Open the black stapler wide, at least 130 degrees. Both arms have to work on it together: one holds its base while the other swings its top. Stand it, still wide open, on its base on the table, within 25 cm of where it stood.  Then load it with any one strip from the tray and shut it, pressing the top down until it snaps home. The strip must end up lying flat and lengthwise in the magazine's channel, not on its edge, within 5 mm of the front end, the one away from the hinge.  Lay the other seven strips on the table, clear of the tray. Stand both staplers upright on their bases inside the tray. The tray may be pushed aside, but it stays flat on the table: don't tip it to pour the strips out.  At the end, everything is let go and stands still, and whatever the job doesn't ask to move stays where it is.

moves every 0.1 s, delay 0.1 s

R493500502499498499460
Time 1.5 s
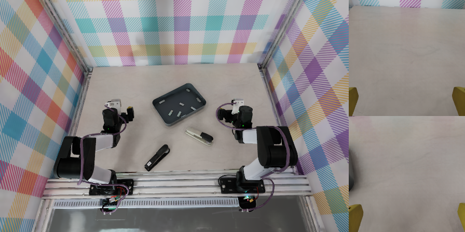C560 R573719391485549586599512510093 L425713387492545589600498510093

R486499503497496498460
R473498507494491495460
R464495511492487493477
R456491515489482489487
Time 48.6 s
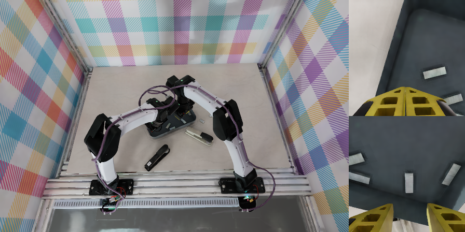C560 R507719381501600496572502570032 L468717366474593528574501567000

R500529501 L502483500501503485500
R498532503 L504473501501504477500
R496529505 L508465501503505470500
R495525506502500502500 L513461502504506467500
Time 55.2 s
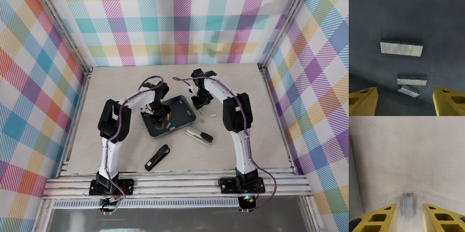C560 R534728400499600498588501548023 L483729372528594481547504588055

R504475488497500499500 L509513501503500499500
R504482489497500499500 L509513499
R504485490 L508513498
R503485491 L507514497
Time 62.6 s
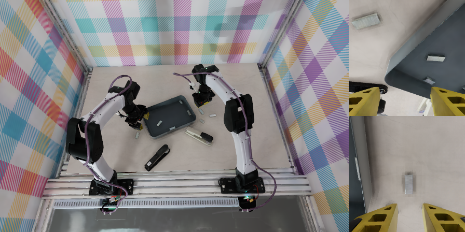C560 R535720398500600496588502548023 L461712364533594494544491589050

L552510507498544513500
L547507509500540512500
L542507508500536511500
L531513505499528511500
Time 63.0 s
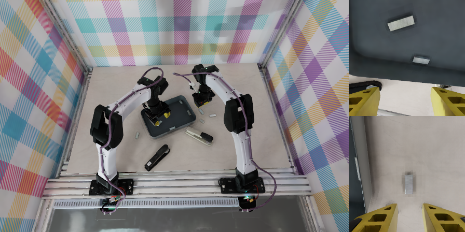C560 R535720398500600496588502548023 L485712370521596485581491558050

L525518503498523511500
L510524498497515511500
L500527497497509510500
L493523495497504509500
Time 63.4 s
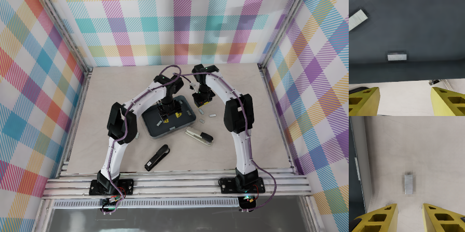C560 R535720398500600496588502548023 L494715371515597483590493543050

L492519497497502508500
L492519496497502507500
L493518497497502507500
L493518497497502507500
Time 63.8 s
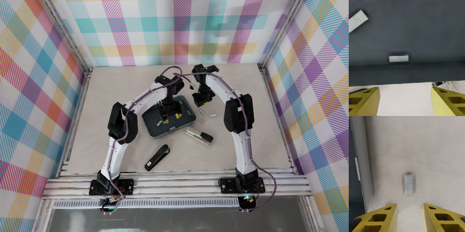C560 R535720398500600496588502548023 L494716371514597482590495542050

L494516498498502506500
L495514498497501506500
L496510497498501504500
L498505497498501503500
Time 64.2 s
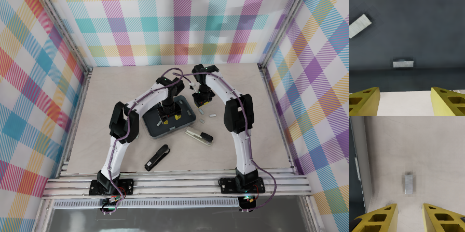C560 R535720398500600496588502548023 L493720371510598481591499542050

L499500497
L500498498
L500498499
hold
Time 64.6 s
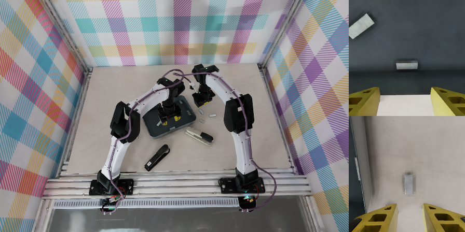C560 R535720398500600496588502548023 L492721370508598479591501541050

L501498502
L502498502
L502498502
L501499501
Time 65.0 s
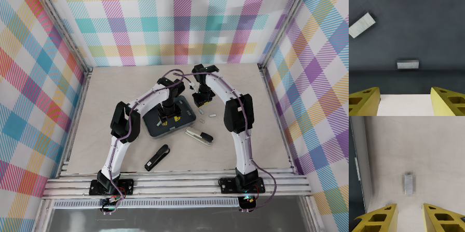C560 R535720398500600496588502548023 L492720370508598479591501541050

L501499501
hold
hold
hold
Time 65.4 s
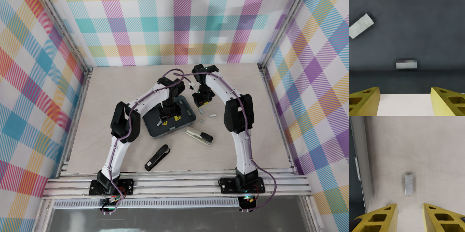C560 R535720398500600496588502548023 L492720370508598480591501541050

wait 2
L500508498500499500500
L500516496500498500500
L501526495500497500500
L503532496502496499500
L507526501504496497500
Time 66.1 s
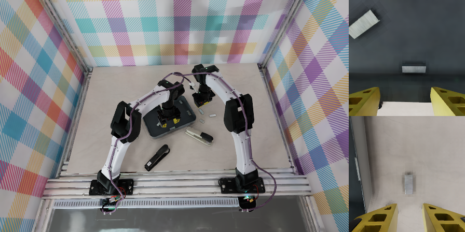C560 R535720398500600496588502548023 L490727367505597476591506541050

L509520504505496496500
L510511507506497496500
L509509506505497496500
L507508504504498497500
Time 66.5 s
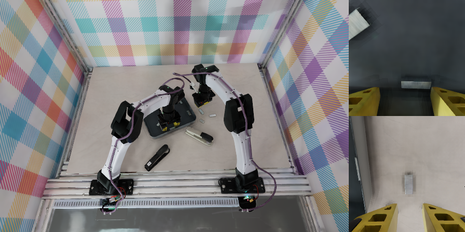C560 R535720398500600496588502548023 L492732367506597478591504542050

L505509502503498497500
L505509502503498498500
L505509501502498498500
L505507502502498498500
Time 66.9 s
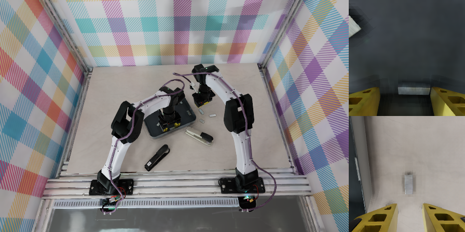C560 R535720398500600496588502548023 L492733367507597478591503542050

L504506501502498498500
L503506501502497498500
L503506501502497498500
L503504501502498498500
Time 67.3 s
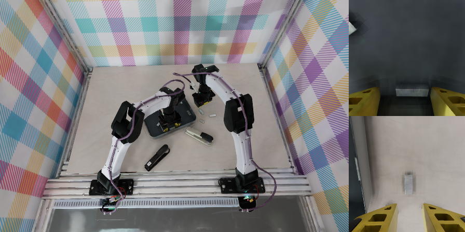C560 R535720398500600496588502548023 L492734367507597478591503542050

L504503502502498498500
L503501502502498498500
L503501502
L503501502
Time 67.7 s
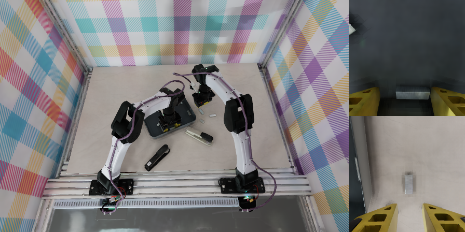C560 R535720398500600496588502548023 L492735367507597479590503543050

L503501502
L502501501
L502501501
L502501501
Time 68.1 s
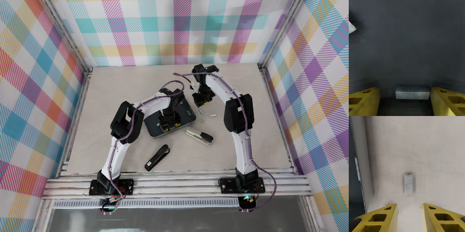C560 R535720398500600496588502548023 L492735367508598479590502544050

L502501501
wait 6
L501501501500501500472
L501501501500501500472
L499501499499501501486
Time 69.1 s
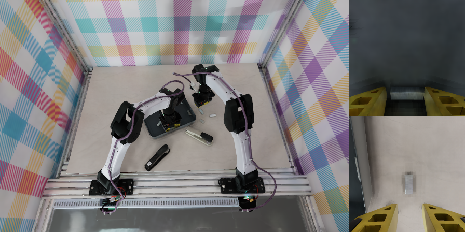C560 R535720398500600496588502548023 L493735368510598481590500544029

L497501499499500501494
L497500499499500501494
L497500499499500501494
L497492501499500501504
L496483502
L495463505
L494445506499498501500
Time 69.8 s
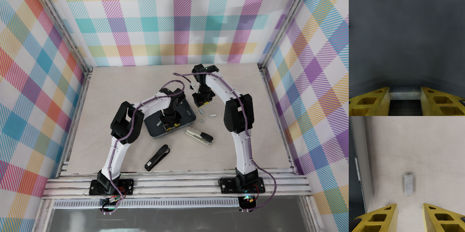C560 R535720398500600496588502548023 L494733368510598481590499544030

L474443502498488502500
L450450496496477503500
L426464491495465503500
L418470492497458502500
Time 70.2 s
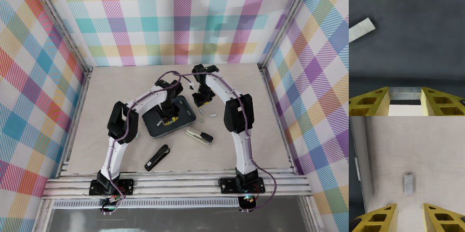C560 R535720398500600496588502548023 L488722371512598483584499554030

L422476494499454500500
L430482501502453498500
L434486504504455498500
L434487505505456498500
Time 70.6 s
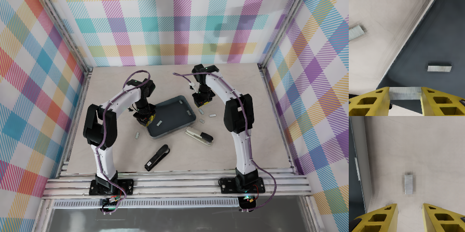C560 R535720398500600496588502548023 L460719368515598484551506586030

L442497506505462498500
L450507505505468498500
L471521505505479498500
L488529506505488498500
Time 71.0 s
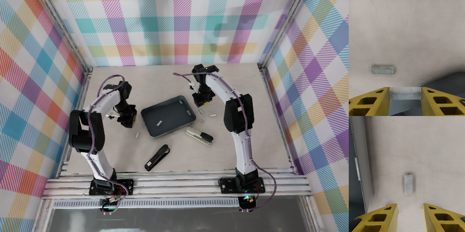C560 R535720398500600496588502548023 L438724367518598491511507599030

L499525509507494498500
L502522511507496498500
L502518510505497498500
L502515507503498498500
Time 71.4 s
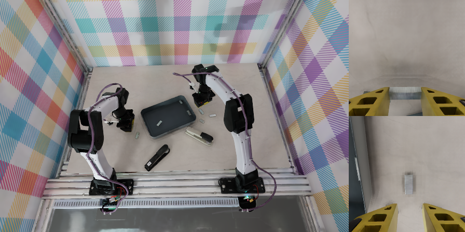C560 R535720398500600496588502548023 L437732367519598495507503600030

L502507506502499498500
L502502504
L501499503
L501498501
